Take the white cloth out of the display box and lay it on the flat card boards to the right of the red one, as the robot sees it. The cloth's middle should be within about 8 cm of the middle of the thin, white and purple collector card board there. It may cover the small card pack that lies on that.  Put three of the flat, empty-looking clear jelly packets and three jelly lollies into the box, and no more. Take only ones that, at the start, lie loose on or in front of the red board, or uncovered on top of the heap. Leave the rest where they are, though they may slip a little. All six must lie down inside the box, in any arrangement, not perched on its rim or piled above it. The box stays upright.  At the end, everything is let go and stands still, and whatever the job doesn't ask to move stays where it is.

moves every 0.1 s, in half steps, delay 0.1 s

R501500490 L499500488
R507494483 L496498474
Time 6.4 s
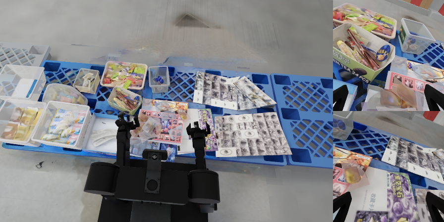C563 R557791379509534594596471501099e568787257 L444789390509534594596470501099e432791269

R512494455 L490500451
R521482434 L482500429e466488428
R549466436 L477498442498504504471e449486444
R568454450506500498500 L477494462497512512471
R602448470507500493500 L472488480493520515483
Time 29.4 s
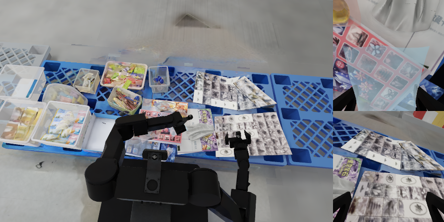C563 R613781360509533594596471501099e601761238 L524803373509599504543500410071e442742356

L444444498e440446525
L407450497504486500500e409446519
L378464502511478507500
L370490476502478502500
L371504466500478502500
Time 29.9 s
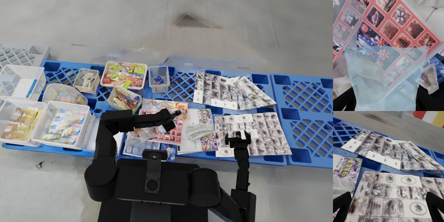C563 R613781360509533594596471501099e601761238 L502793374506599509556504417071e423733358

L371506462498476502500e387478471
L373502470500478500500e393464470
L366498475502480506500
L366492485504474504500
L370498478502476502500
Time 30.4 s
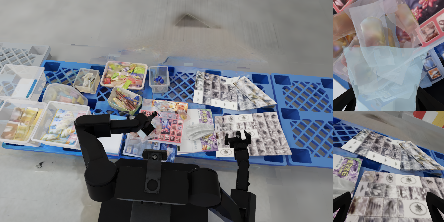C563 R613781360509533594596471501099e601761238 L467794369501599511574507433071e394729349

L370502474500474502500e402466434
L368506474500472504500e408462429
L366504477500476506500
L366502479500474504500
L362506475498470504500
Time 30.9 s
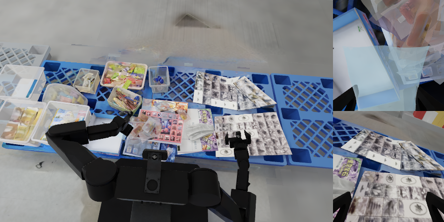C563 R613781360509533594596471501099e601761238 L433793365495599515587512453071e371719331

L364504477500470504500
L364502481502472504500
L362512483500470504500
L359522487500466506500
L377544492501470508500
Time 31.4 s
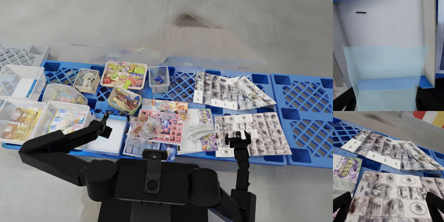C563 R613781360509533594596471501099e601761238 L401793360491598515596513474071e356709311

L399560492498478506500e490510473
L433598491496488502500e504542500
L447626492496492504500
L469628494494496502500
L496622496
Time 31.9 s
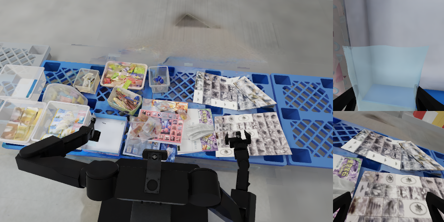C563 R613781360509533594596471501099e601761238 L381812359486598516598516486071e355712306

L494592494494496502500
L489570491494496502500
L496550494
L497546492
L502534494498498500514
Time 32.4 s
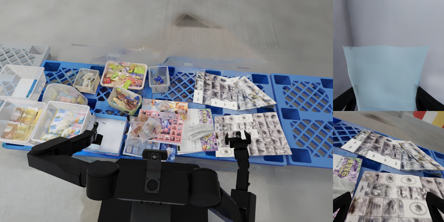C563 R613781360509533594596471501099e601761238 L380827359485598515598517486071e359722311

L506524494496498500513
L505518492496500500509
L506516494
L506516494
L506516496
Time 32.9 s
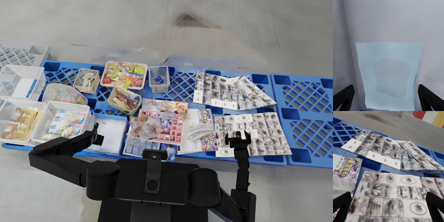C563 R613781360509533594596471501099e601761238 L380829359485598514598517486083e359724311

L504514496
L502508496
L498502498
L500502498
hold
L502490500
L502478500
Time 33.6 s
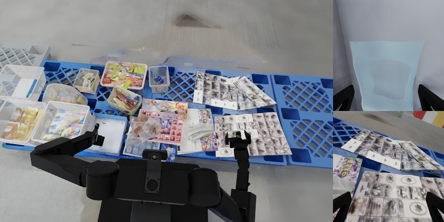C563 R613781360509533594596471501099e601761238 L380831358485598513598517486083e359724312

L506446504
L510418505
L507378517506500498500
L512356523508500497500
L540358529510504497495
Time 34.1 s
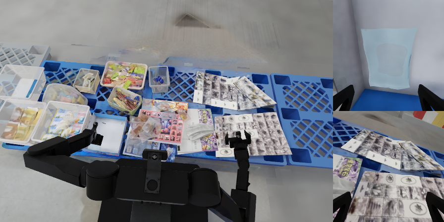C563 R613781360509533594596471501099e601761238 L381817356484598508598517487083e357718309

L562370527510506497495
L603406532507516493491
L621432538507522493491
L644464541505522492491e535556561
L660480541505524492492e550568576
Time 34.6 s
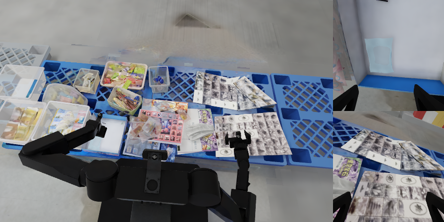C563 R613781360509533594596471501099e601761238 L397796362483598511597519482070e357713311

L657490536503522492495
L645492531502522496500
L642484539504520494500
L638484541506520496500
L630488540504518498500
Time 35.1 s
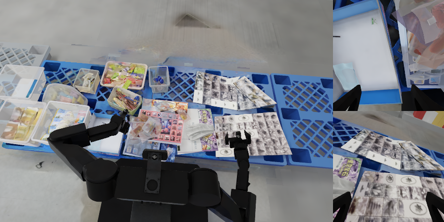C563 R613781360509533594596471501099e601761238 L433795369490599513593515465064e374727332

L628490542502516498500e602496592
L624490546504516500500e607484588
L620486549506516502500
L601490540506512500500
L581494532504510502500
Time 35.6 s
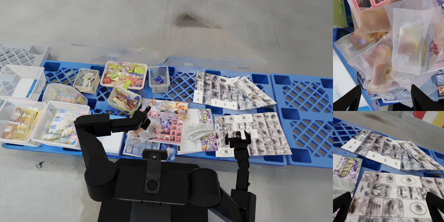C563 R613781360509533594596471501099e601761238 L466795377494599515587513452064e398729351

L546490528504506502500e553466536
L532486526e539456531
L508480523506502504500
L503488514
L498494506
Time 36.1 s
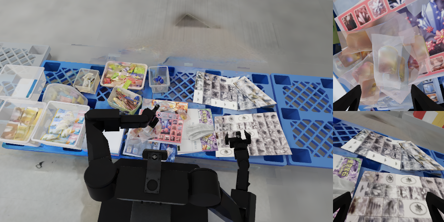C563 R613781360509533594596471501099e601761238 L476795380494599516584514448064e410726358

L499492508
L499492508
L499492508
L498494506
L498496502
hold
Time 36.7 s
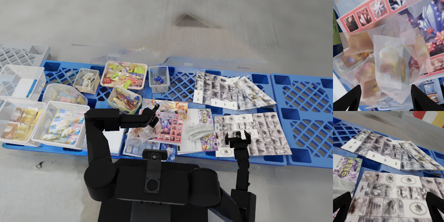C563 R613781360509533594596471501099e601761238 L476794381493598517584514448064e410725358

hold
L500508506498500496500
L501520510495498492500
L502540520493496487500
L499560518487496483500e489534485
L487564511487492491500e493532487
L481550516496494498500
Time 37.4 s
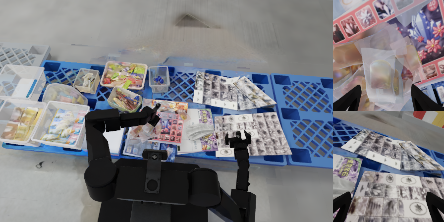C563 R613781360509533594596471501099e601761238 L479800384505599511584502446064e409729356

L491542509
L492546501
L496542500
L498536500
L506522498
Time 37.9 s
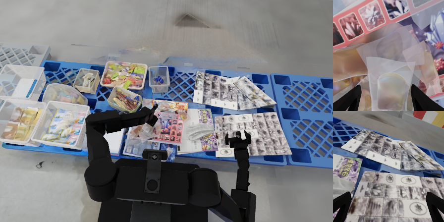C563 R613781360509533594596471501099e601761238 L476809388505599510585501448064e409732355

L507514491
L507510489
L507510489
L507510489
L507510489
L507508491
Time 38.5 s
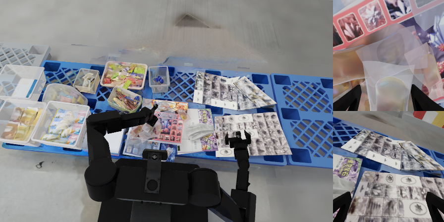C563 R613781360509533594596471501099e601761238 L476811388505599510585501448064e410733355

L504502498
hold
hold
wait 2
L500500500500498500495
L500500500500498500495
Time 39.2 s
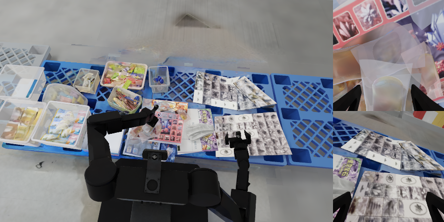C563 R613781360509533594596471501099e601761238 L477811387505599509585501448063e410734355

L500500500500500500491
L500500500500500500491
L500500500500500500491
L500500500500500500491
L500500500500500500491
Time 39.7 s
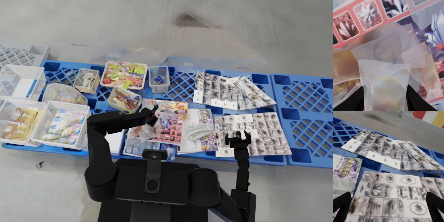C563 R613781360509533594596471501099e601761238 L477811387505599509585501448050e410734355

L500500500500500500491
L500500500500500500495
L500500500500500500495
L500492500500500500495
L500482500500500500506
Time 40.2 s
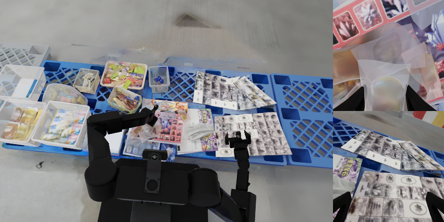C563 R613781360509533594596471501099e601761238 L477811387505599509585501448049e410734355

L502454500
L502430502
L507408507504504496500
L499404512506502496500
L491432507
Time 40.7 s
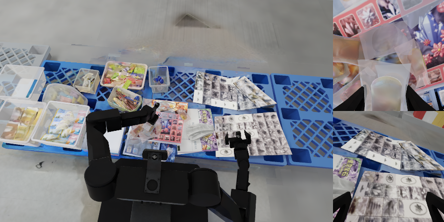C563 R613781360509533594596471501099e601761238 L479801386504600508585501448049e410730356

L492454503
L492476501
L490482503
L488484505
L490484505
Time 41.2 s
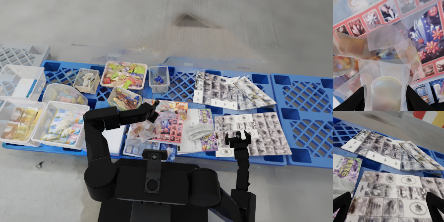C563 R613781360509533594596471501099e601761238 L479795386505599509585500447049e408726357

L490484505
L490484505
L492488505
L498494500
hold
hold
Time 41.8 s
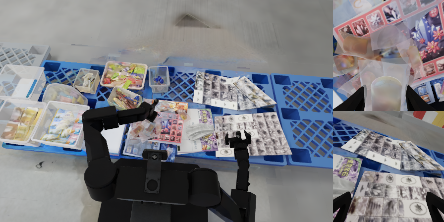C563 R613781360509533594596471501099e601761238 L478793387505599510585500448049e406725357

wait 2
L488500497500498500500
L475500494500496500500
L444502482500492500500
L422504472498488500500
L392506458498484500500
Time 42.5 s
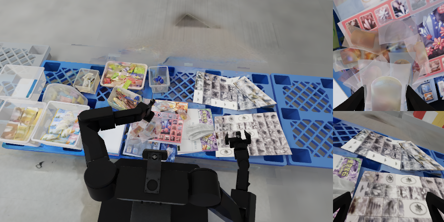C563 R613781360509533594596471501099e601761238 L470791386505599511587501452049e400723353

L377512446496482500500
L371514436496482500500
L373510440498482500500
L375508442496482498500
L373508444496482498500
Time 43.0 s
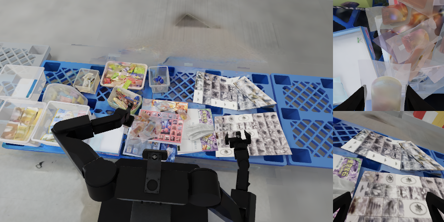C563 R613781360509533594596471501099e601761238 L438791376503599512595501468049e375719336

L367514446498480500500
L367518444498478502500
L386544449496480502500
L406564457496486500500
L435606469494492502500
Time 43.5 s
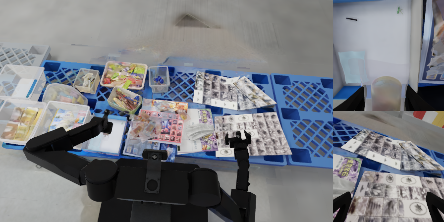C563 R613781360509533594596471501099e601761238 L408795365503599513599500483049e358713314

L446634480494494504500e510560497
L460638481492494505500e519574509
L487630487494496502500
L498594498
L494572496
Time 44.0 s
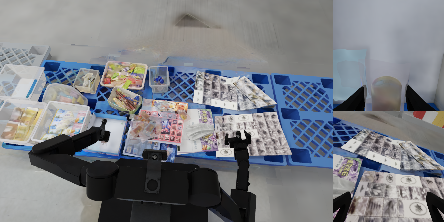C563 R613781360509533594596471501099e601761238 L400820362502599513599499486049e359722313

L491560487494500502500
L495556484494500502500
L501540488496500502514
L503528486494500502513
L503522486496502502509
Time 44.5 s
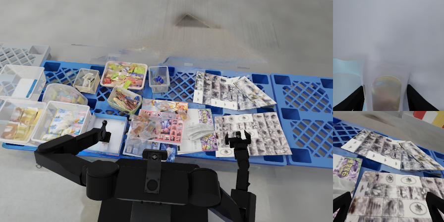C563 R613781360509533594596471501099e601761238 L399828363502599513599500487057e362727315

L505522488
L505522488
L505522488
L503516488
L500508494
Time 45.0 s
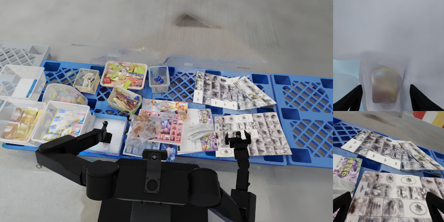C563 R613781360509533594596471501099e601761238 L399830361501599512599500486061e362728315

L500504498
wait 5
L500490500
L502478500
L504446504
L511416507
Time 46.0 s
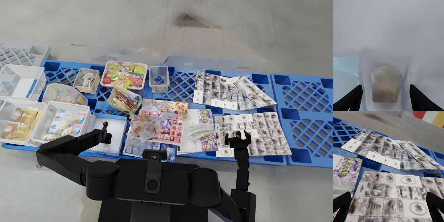C563 R613781360509533594596471501099e601761238 L399830360500600509599501487061e362728315

L510378519506500498500
L512358525508500497500
L535372531510502495538
L546394528508504495538
L560424527506518496525
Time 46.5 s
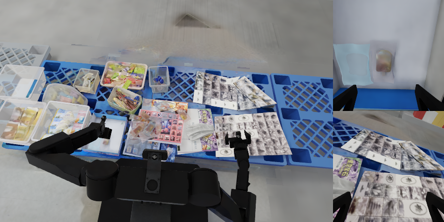C563 R613781360509533594596471501099e601761238 L402807361499600508599502488084e359718313

L567436537507530493506e507502515
L600458546507538491500e525524540
L627470556509542491500
L639482553505546492500
L629482564507542493500
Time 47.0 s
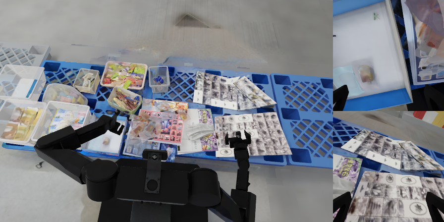C563 R613781360509533594596471501099e601761238 L424798370506599510591499459098e365721322

L614490567506538498500
L616492565506538498500
L616490567508538497500e582520574
L614488567506538498500e586514569
L614490567506536496500
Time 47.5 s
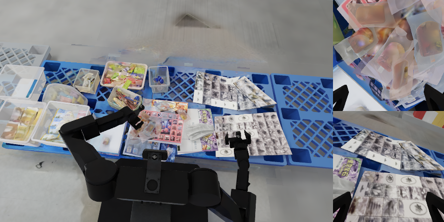C563 R613781360509533594596471501099e601761238 L456798382514599509568497426098e384728341

L614484575508536495500
L610486573508536497500
L610490573506534500500
L594496567506530500500
L579496564506526500500
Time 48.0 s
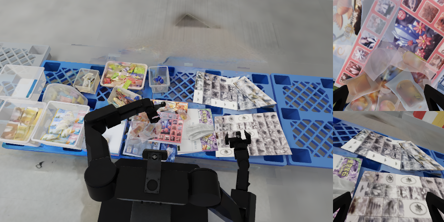C563 R613781360509533594596471501099e601761238 L487797395521598505535497406098e410729356

L548504552504514502500
L534506547504506502500
L533516539
L541526541e573510506
L535520531e560510501
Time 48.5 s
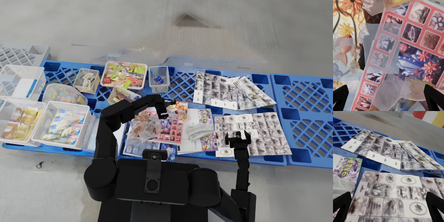C563 R613781360509533594596471501099e601761238 L502802403522597505522500402098e429728362

L526512520500494498500
L501512510
L493506507
L496498504
L498496504
